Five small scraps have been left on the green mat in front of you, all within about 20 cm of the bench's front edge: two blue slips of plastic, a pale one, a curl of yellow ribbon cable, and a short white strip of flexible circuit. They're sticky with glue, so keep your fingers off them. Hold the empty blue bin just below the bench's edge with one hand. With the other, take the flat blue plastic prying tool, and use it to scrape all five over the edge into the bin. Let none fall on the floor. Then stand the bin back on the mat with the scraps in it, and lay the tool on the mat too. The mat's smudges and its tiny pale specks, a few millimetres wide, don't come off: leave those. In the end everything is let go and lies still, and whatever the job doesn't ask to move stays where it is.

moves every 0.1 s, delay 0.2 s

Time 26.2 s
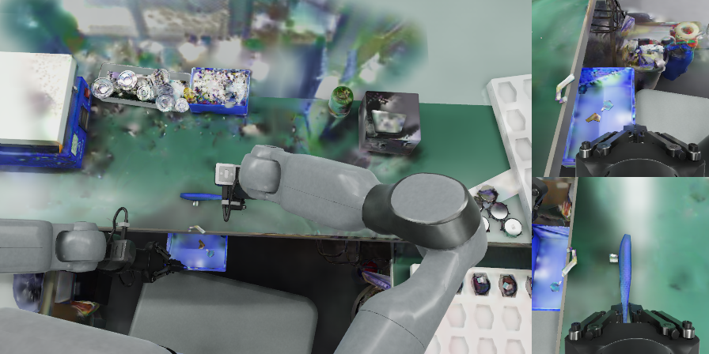C573 R473797328468594510502490600011e558668282 L452811288563578499498499400003e341694282

R500501474499501499490e503493499
R500501474e501491501
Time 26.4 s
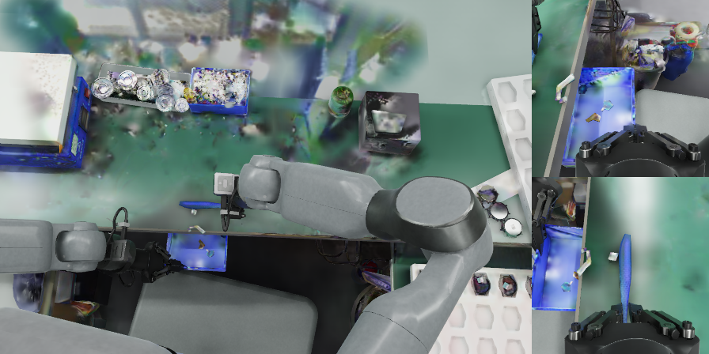C573 R473797323468594509501491600011e559668281 L452811288563578499498499400003e341694282

R500501477
R500501481
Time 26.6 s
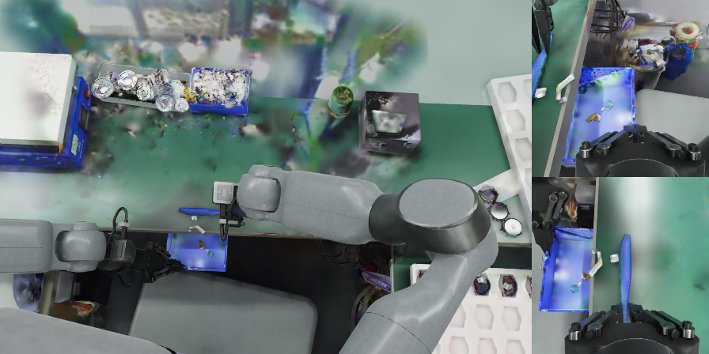C573 R472797319469594510503491600011e560667280 L452811288563578499498499400003e341694282

R501501484
R501501484e498492503
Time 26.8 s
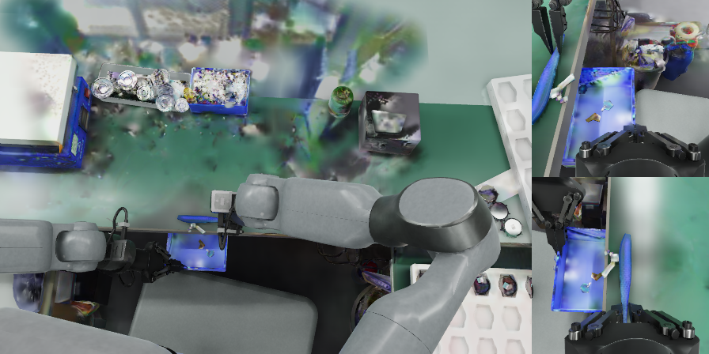C573 R472797315469595509502491600011e560666280 L452811288563578499498499400003e341694282

R501501484e496490505
R501501484500499498490
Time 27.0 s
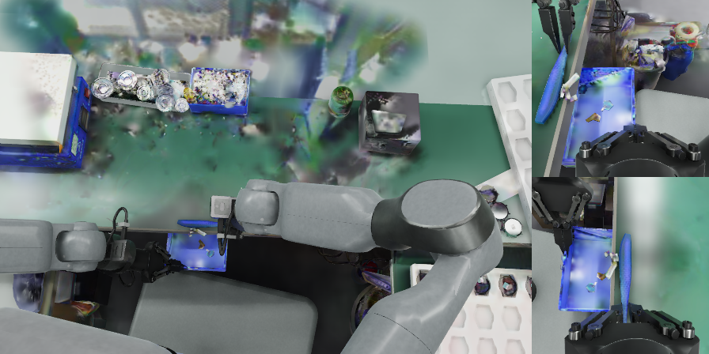C573 R472797312469595510503491600011e561665280 L452811288563578499498499400003e341694282

R500492490
R499484495
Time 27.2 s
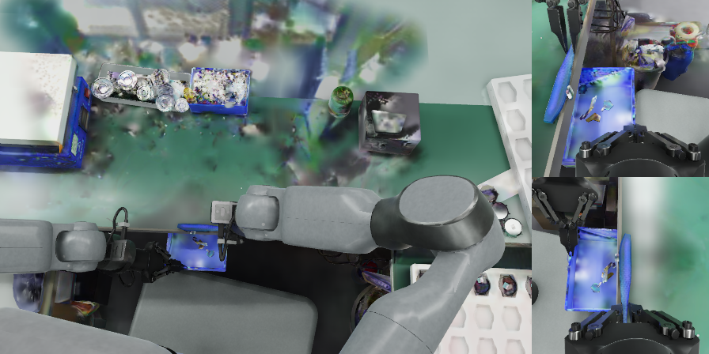C573 R472797310469595510503490599011e560663281 L452811288563578499498499400003e341694282

R501482509e496477505
R501484518e492476507
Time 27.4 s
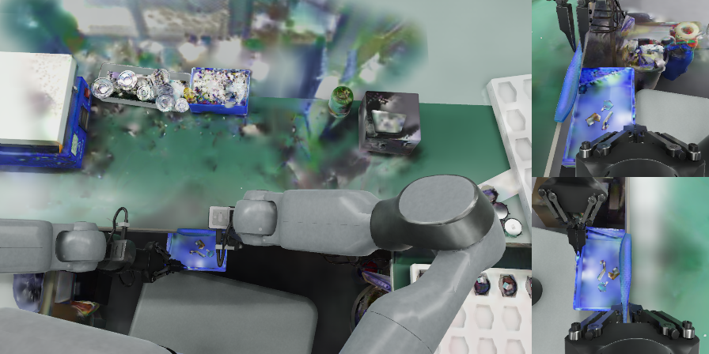C573 R472795307470595509502491600011e560662281 L452811288563578499498499400003e341694282

R502491515
R501496507
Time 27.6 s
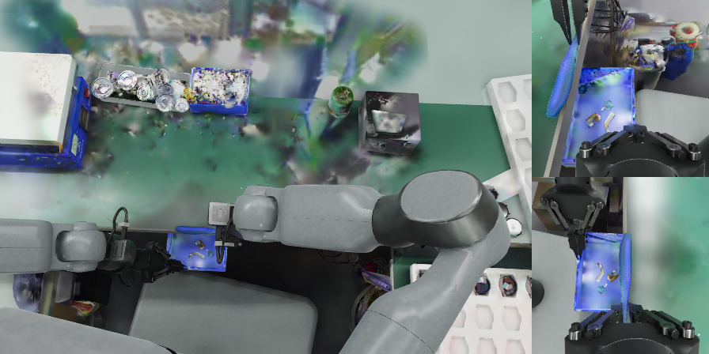C573 R472792309470595509503492600011e559658282 L452811288563578499498499400003e341694282

hold
hold
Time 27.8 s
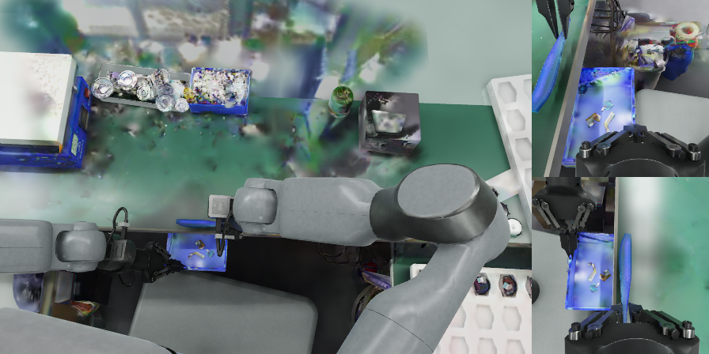C573 R472790312470595510502491600011e558656283 L452811288563578499498499400003e341694282

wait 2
R509500505 L500500489
R518500509499500500490 L499500477
R538499520498500500490 L498495467
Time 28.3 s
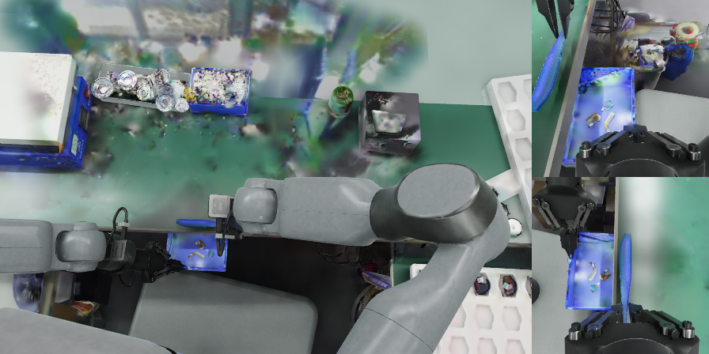C573 R473790311470595509502491600011e559655282 L452811288563578499499500400003e341694282

R551498528 L499489464
R562499535499502498490 L497470479
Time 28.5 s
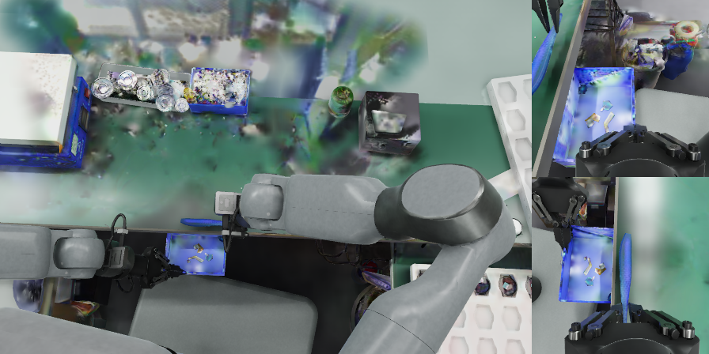C573 R476790313469595507501493600011e560654281 L451811284563578499499500400003e340693280

R563499532 L496453489
R551502528499502499490 L497441498e475469480
